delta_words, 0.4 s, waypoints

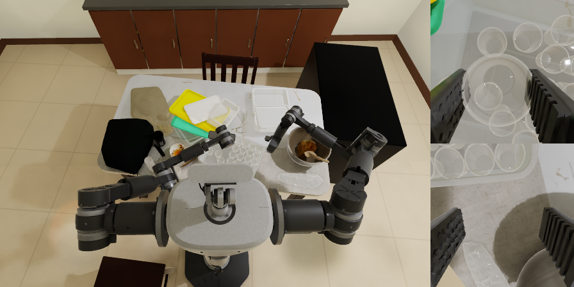R 323 1247 676, -7 100 4, 48 0 88, 57. L 42 1265 720, 5 95 29, 99 0 -16, 41. Camera 1399, 0 87 49, 100 0 0

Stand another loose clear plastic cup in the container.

R right 0 open 1 L right 15 down 40 away 2 tipaway 0 close 3
